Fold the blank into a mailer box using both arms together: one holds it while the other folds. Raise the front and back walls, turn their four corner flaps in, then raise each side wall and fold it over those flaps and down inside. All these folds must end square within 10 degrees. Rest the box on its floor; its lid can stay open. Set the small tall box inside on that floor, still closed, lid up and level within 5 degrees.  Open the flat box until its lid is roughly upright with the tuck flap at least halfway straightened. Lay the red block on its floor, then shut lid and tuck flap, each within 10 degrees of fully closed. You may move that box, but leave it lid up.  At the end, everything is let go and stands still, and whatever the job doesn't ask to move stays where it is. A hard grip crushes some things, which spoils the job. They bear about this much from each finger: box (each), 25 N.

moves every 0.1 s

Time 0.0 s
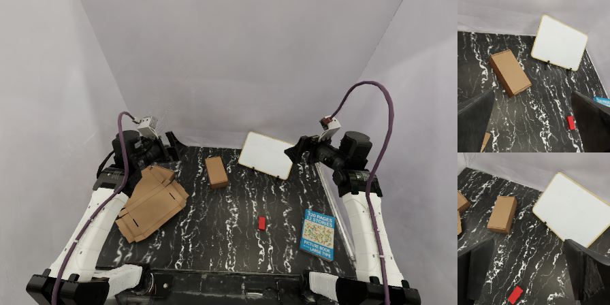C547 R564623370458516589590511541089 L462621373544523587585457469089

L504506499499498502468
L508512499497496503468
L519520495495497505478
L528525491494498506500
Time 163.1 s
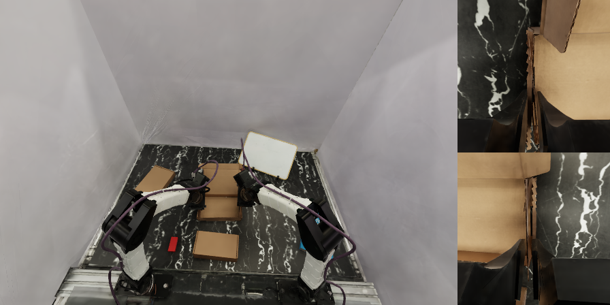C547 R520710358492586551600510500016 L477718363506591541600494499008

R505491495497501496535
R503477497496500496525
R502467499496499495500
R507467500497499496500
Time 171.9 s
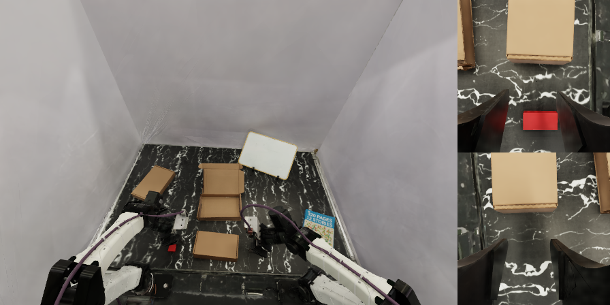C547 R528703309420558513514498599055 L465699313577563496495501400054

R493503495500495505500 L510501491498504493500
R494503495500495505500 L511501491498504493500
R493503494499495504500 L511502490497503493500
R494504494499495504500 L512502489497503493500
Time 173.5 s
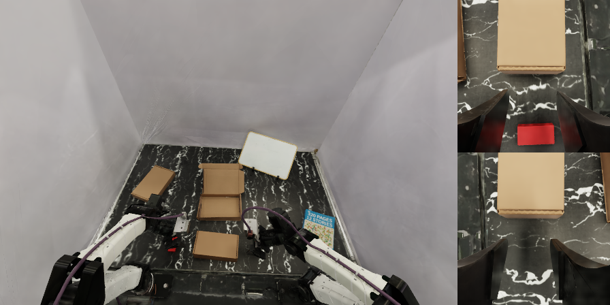C547 R526705308416554509510499600055 L468700310581558492491499400054

hold
hold
hold
L499500502
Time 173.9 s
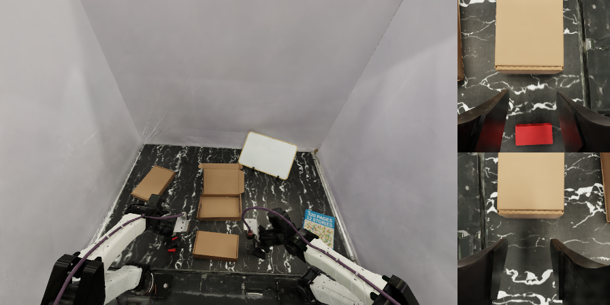C547 R526705308416554509510499600055 L467700309581558491491498400054

L499500502
L499499503
L499499502
L499499503
R499503501 L499503505503500500500
R497505503501502500500 L499506507504501500500
R495512503 L499514507503501500500
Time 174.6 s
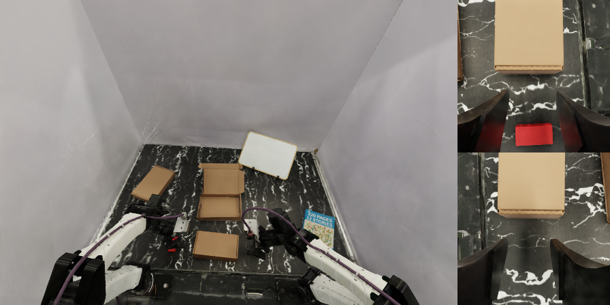C547 R526706307416554509509498600055 L467701310581558491490498401054

R493517504 L499521506
R492520505500503500500 L501525503
R492519506501503500500 L502525500501500500500
R490512508501504501500 L505519501
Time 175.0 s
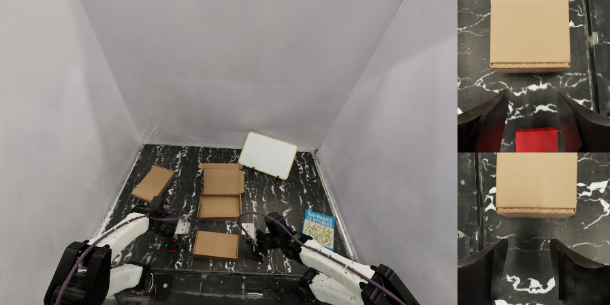C547 R525713306417556507509500600055 L467707310581558490489498401054

R489506509502504501500 L507513502501498500500
R486500510502504502500 L511508501
R484498509502503502500 L512506500
R488497508502503501500 L509504501
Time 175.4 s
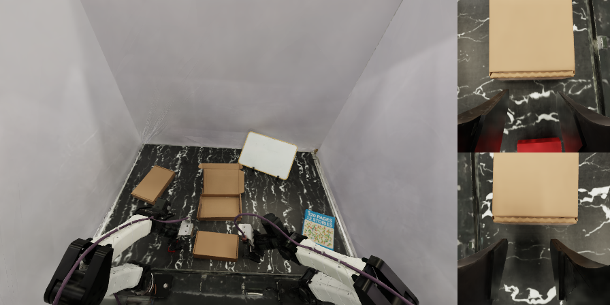C547 R522714306417556508509500600055 L471709310581557490488499401054

R488497508502503501500 L507503500
R488495509502504501500 L507504500500497502500
R486494510502503501500 L508504498
R486494510501503501500 L506505498
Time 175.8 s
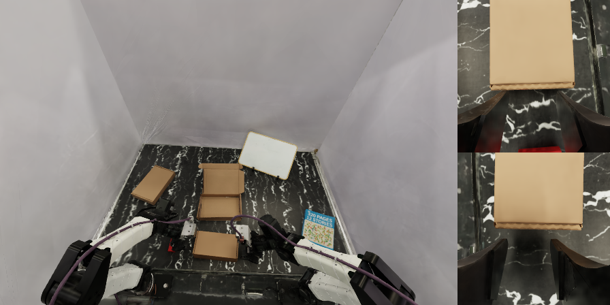C547 R520716306418557507509500600055 L474708310582557489488499401054

R485492511502503502500 L505505499500498502500
R483489512503503503500 L505506499
R484488512503503503500 L503506499
R486488513503503503500 L501506499500498502500
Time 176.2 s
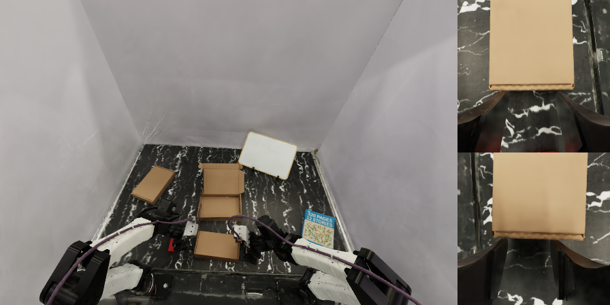C547 R519717305419558507510501600055 L475708310581557489488498401054

R487486513503502504500 L500505499
R487486513504502504500 L500505499
R487486513504501504500 L500505499
R487486513504501504500 L500505499
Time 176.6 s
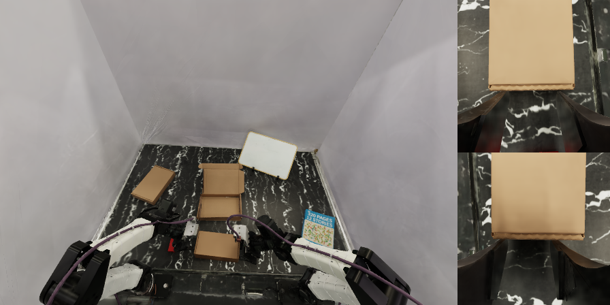C547 R519717306419558508511502599055 L475709310581558490489498401054

R487486511504501504500 L501503499
R489487510504501505500 L502501499
R489487509504501505500 L502499500
R490487508504500505500 L502499500
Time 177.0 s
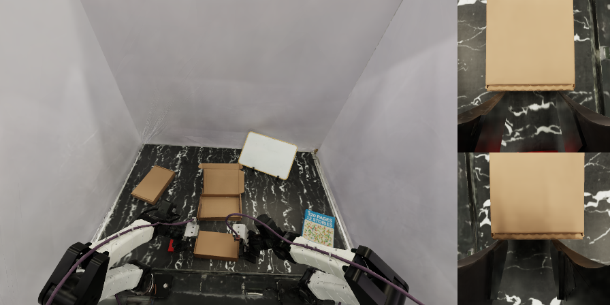C547 R519717307420559508511501599055 L475710310580559491490499400054

R490487508504500505500 L503499500
R490488507503500505500 L503499499
R490488507503500505500 L503499499
R490488507503500506500 L503499499
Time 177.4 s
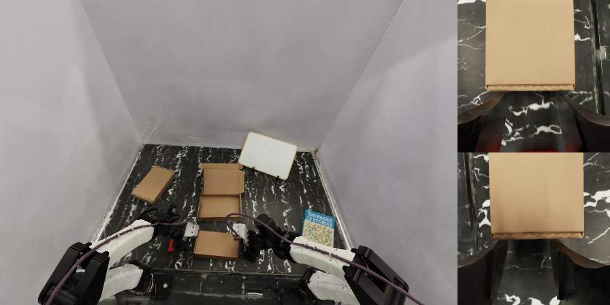C547 R519716307420560509512501599055 L475710310580560492491498400054

R490488506503499506500 L503498499
R490488506503499506500 L503498499
R490488506503499506500 L503498499
R490488506503499506500 L503498499
R490488506503499506500 L503498499
R490488506503499506500 L503498499
R490488506503499506500 L503498499
R493489505503499505500 L503498499
R496489504503498505500 L503498499
R502489505503499505500 L503498499
R508488506503499506500 L503498499
R509488505503499506500 L503498499
R509491504503499505500 L502498498
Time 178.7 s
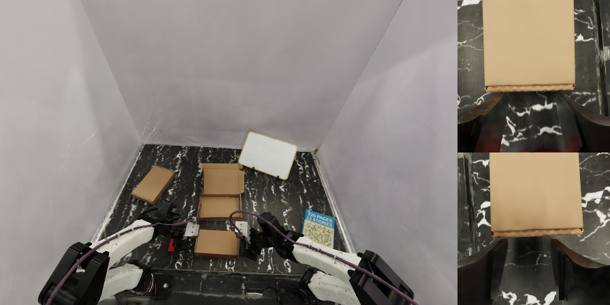C547 R520713309418556511513499599055 L475710310580559493491500400054

R505498499 L502499496
R501503497 L501499495
R497503497 L501499496
R495502498500499499500 L501499496
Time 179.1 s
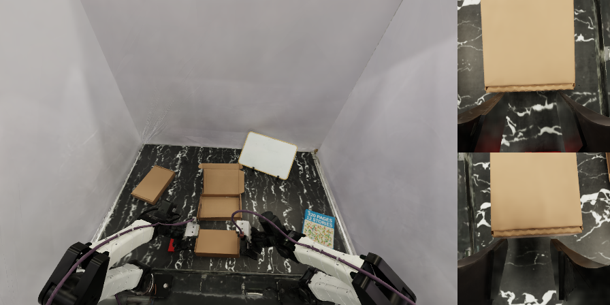C547 R520713309417555511512499599055 L475710310580559493491500400054

R495501500 L501499496
R494498503 L501499496
R493495507 L502498497
R492493507 L502498498
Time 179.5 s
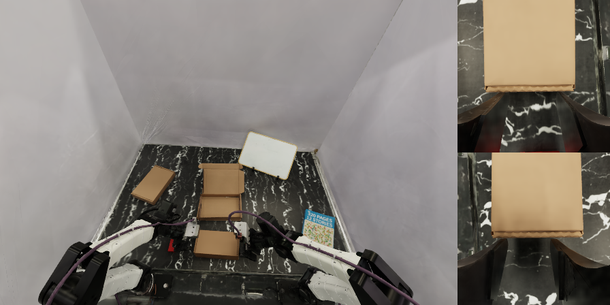C547 R519714308418557508511501599055 L475710310580560492491499400054

R491492508502501502500 L502498498
R490490508503500503500 L502498498
R490489509503500504500 L502498499
R490489509504500505500 L502498499
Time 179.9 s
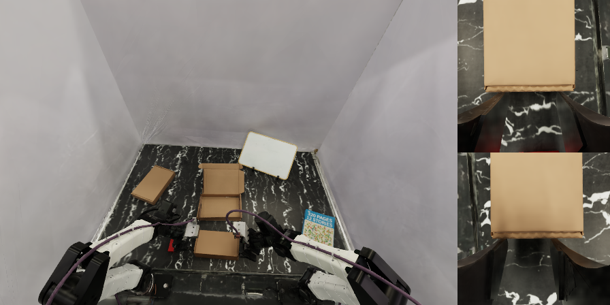C547 R519714307420559508511502599055 L475710310580560492491499400054

R490488509504500505500 L502498499
R490488509504500505500 L502498499
R490488509504500505500 L502498499
R490488509505500505500 L502498499
R490488509505500506500 L502498499
R490488509505500506500 L502498499
R490488509505500506500 L502498499
R490488509505500506500 L502498499
R490488509505500506500 L502498499
R490488509505500506500 L502498499
R490488509505500506500 L502498499
R490489509505500506500 L502498498
R490490508505500506500 L502498498
R491494507505500506500 L502498498
R492497505505500506500 L501498498
R497500503505500506500 L499498498
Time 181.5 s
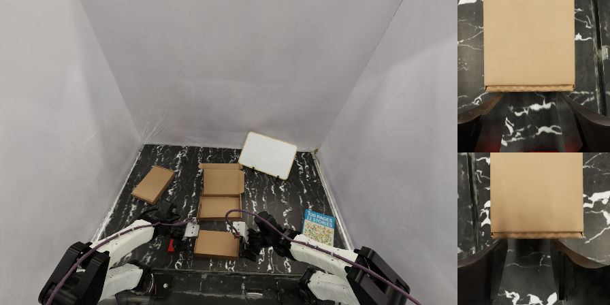C547 R519714307420560507511503599055 L475710310580560492490499400054

R501502502505499506500 L498499498
R507502502504499505500 L495499498
R512502501504499504500 L493499500
R513501500503499504500 L492499501
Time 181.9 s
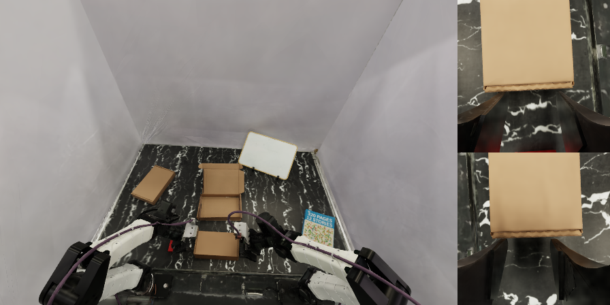C547 R519715308419558508511501599055 L474710309581558490489498401054

R516503498502499503500 L491499503
R517506494 L490499506
R518508492 L489499509503499502500
R517511489497498498500 L490500511503498503500
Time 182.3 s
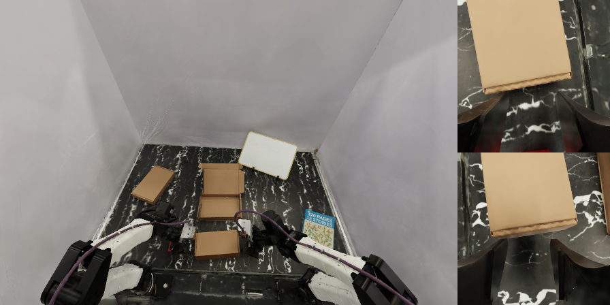C547 R520711311416552513512495599055 L473709306582555486486495401054

R516513487496498497500 L489499513504498504500
R516514486495499496500 L488500516505496505500
R515514486494499495500 L487501517506496506500
R515514486494499495500 L488503516505496506500
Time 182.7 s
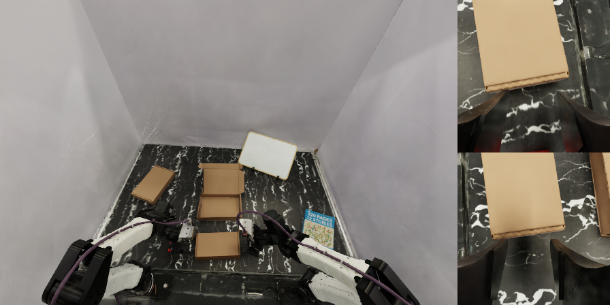C547 R520709312415550514512493599055 L473708306584553485485495401054

R515516485493499495500 L488503515505496507500
R515517485493499494500 L489503516505496507500
R515517485493499494500 L489503516505495507500
R515518485493499494500 L489504515505496507500
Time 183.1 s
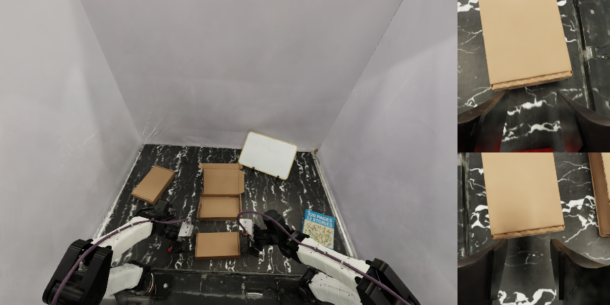C547 R520709312415550514512493599055 L473707308584553487487496401054

R515518486493499494500 L490506511504497507500
R514517486493499495500 L492506507503498507500
R513516487494499495500 L494506504502499506500
R510514488495499496500 L496504502501499504500
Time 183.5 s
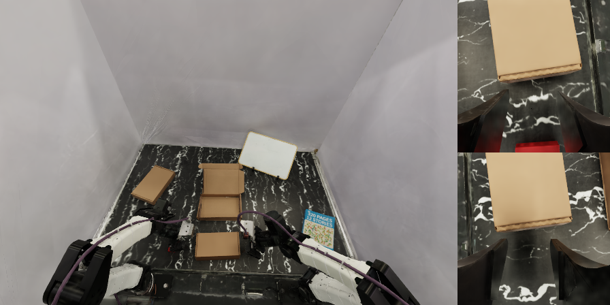C547 R523712309416553511511496599055 L471709310582557490489498401054

R506509492496500497500 L498502501
R503504497
hold
hold
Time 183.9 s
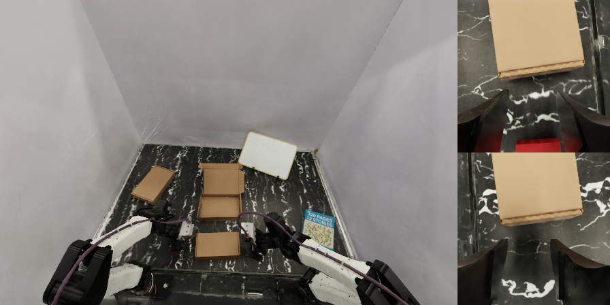C547 R524713308417555509511499599055 L470709310581559490489498401054

hold
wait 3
R498499501501498501500 L501500500499498500500
R498499501501495501500 L501500500499495500500
R497500504501492501500 L502500498499492500500
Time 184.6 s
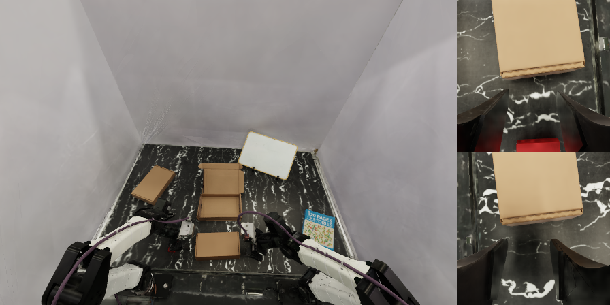C547 R524714308417555508509499600055 L471708311581558493492499400054

R495500508501490500500 L503502495500490500500
R493497511501490500500 L504506491498491501500
R490492512502491502500 L504508491498492501500
R490491510503493502500 L504508495498493501500
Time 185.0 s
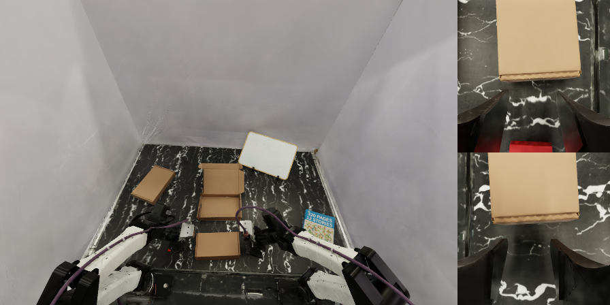C547 R524715310417556502502501600055 L472707309582557500499500400054

R490492507502494502500 L504509495498495501500
R489493506502495501500 L506508496498497501500
R489493505501496501500 L505508496
R490493504501497501500 L504508497
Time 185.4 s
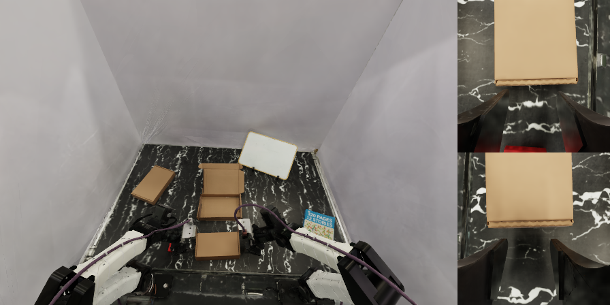C547 R523715312417556500500500600055 L474708308582557501502499400054

R492494503 L502508497
R493494503 L501507498
R493494503 L500507498
R493493503 L499508498
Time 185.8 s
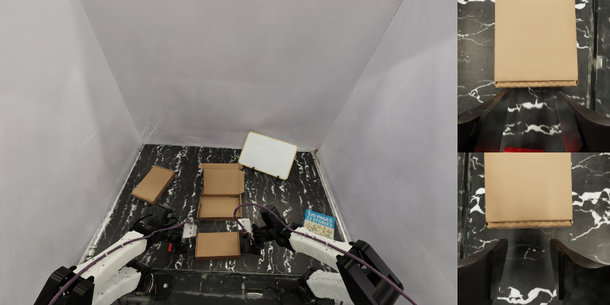C547 R523715312417556500500500600055 L475708308582557501503499400054

R493493503 L499508497
R494494502 L499508497
R497497499 L499507497
R499500497 L500503499
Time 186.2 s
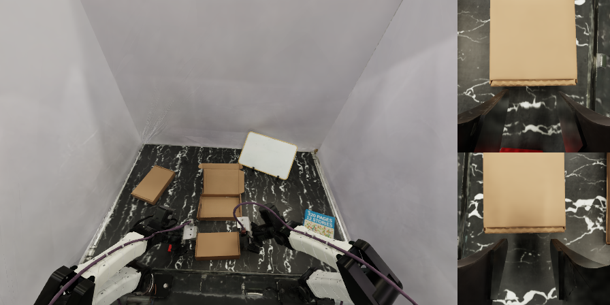C547 R521713313416555500499499600055 L474709307581558501503498400054

R500501498
hold
R499500500 L501501500
L502500500
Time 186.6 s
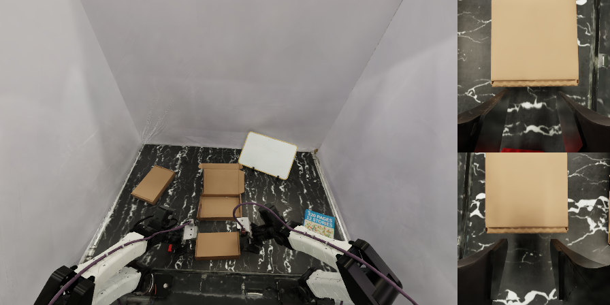C547 R521713313416555499498499600055 L475709308581558502503499400054

R496498501 L503500500
R495497502 L505499501
R493496502 L505498501
R493495503 L505497501
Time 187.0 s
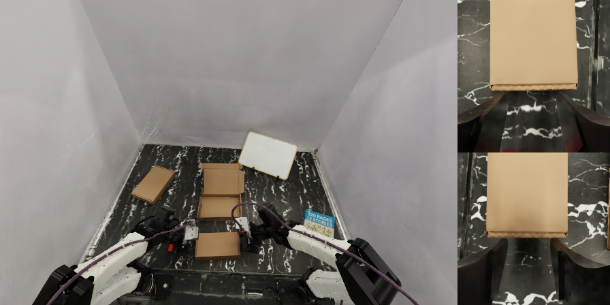C547 R520713313416555498497499600055 L476709308581559502503499400054

R494496503 L504497501
R494495504 L505496501
R493494504 L505496501
R493494504 L505496501
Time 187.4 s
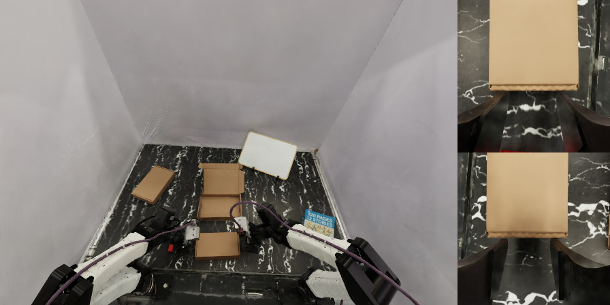C547 R520713312417556497497500600055 L476710308580560502504498400054

R493494504 L505495501
R493494504 L505495501
R493494504501502502500 L505495501501502498500
R493494504501501502500 L505495501501502498500
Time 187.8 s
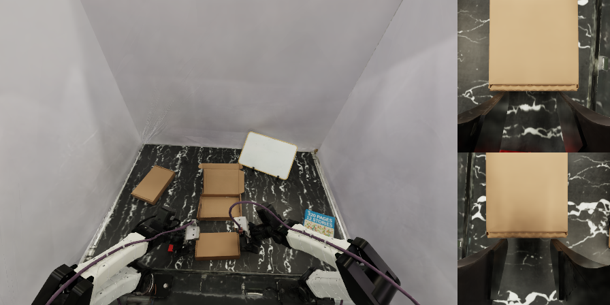C547 R520713312418557498498501600055 L476710307580560502504498400054

R493494504502501503500 L505495501501501498500
R493494504502500503500 L505494502502501497500
R493494504502500503500 L505494502501501497500
R493494504503500503500 L505495501501502497500
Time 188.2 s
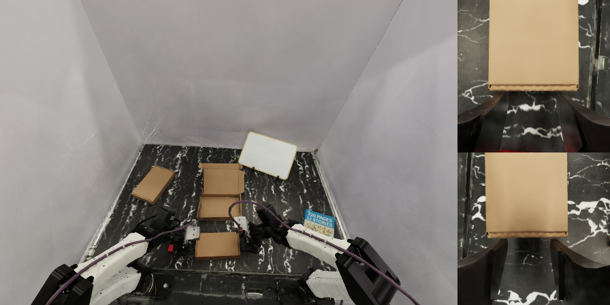C547 R520713312418557498499501600055 L476710307579561502504498400054

R493494504503500503500 L505495501501502497500
R493494504503500504500 L505494502502502497500
R493494504503499504500 L505494502502502497500
R493494504503499504500 L505494502502502497500
R493494503502499503500 L505494500501502497500
R494493502502499503500 L504493499500502498500
R494487502 L504487499
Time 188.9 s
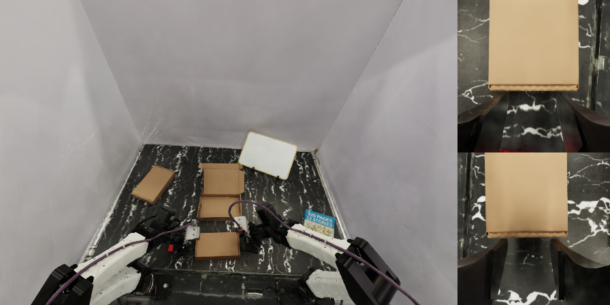C547 R520713312418558498499502600055 L476710307579561502504498400054

R494481501501499502500 L504481498
R493469504502499503500 L505469501500502498500
R494460507503499504500 L506458507502502497500
R494457518504499505500 L507454519503503496500
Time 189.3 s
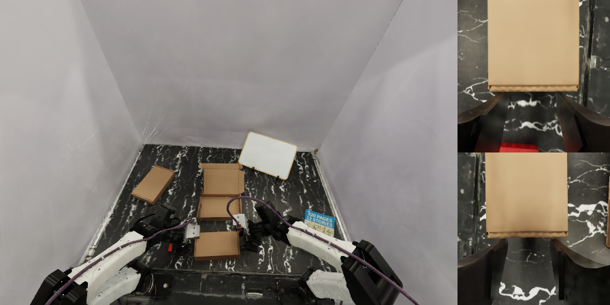C547 R519707312419559496498504600055 L475705307578563501505496400054

R494458527505499505500 L508454529505504495500
R493468539505499506500 L509462541505504494500
R493478543504499506500 L509470548505504493500
R494488531502497505500 L510476537505505492500
